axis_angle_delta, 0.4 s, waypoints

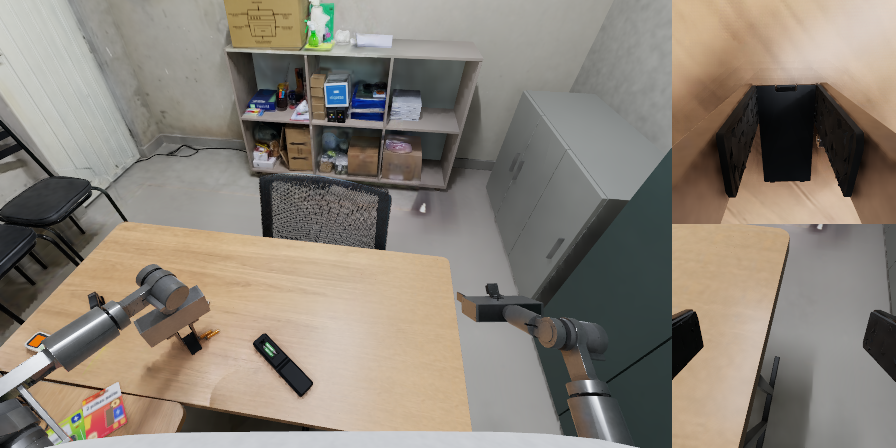R 607 -415 108, 74 2 -68, 2 -100 -1, 94. L 532 436 16, 8 7 -99, 67 -74 0, 30. Base. Camera 61 1 901, 74 0 -68, 0 -100 0

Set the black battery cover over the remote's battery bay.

right position: 0.0 0.0 0.0; rotation: -0.35 -0.63 0.70 0.1
left position: 0.0 -0.2 0.3; rotation: -0.19 -0.29 -0.94 0.3; gripper: 2.1
base: 0.0 0.0 0.0
